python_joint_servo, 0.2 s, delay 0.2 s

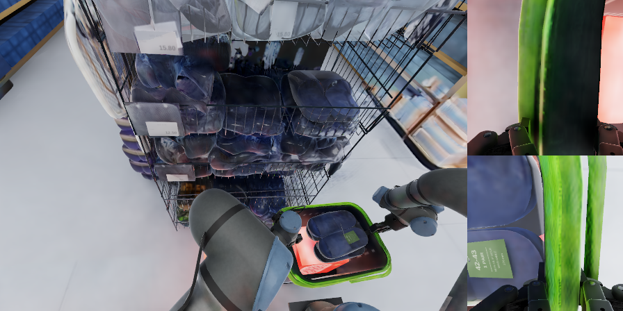R joints -138 -157 -85 -45 103 -55, 344 -799 373, -3 36 -93, 7 -93 -36, 27. L joints -142 -158 -85 -18 84 -57, 312 -347 385, 1 -18 -98, 8 -98 18, 50. Camera 41 -17 1399, 62 -11 -77, -9 -99 7
right.servo_j([-2.402, -2.732, -1.487, -0.791, 1.800, -0.953])
right.gripper.move(0.027)
left.servo_j([-2.472, -2.764, -1.480, -0.319, 1.467, -1.001])
left.gripper.move(0.050)

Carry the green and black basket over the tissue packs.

right.servo_j([-2.402, -2.742, -1.485, -0.779, 1.799, -0.952])
right.gripper.move(0.015)
left.servo_j([-2.471, -2.784, -1.476, -0.297, 1.466, -0.998])
left.gripper.move(0.038)
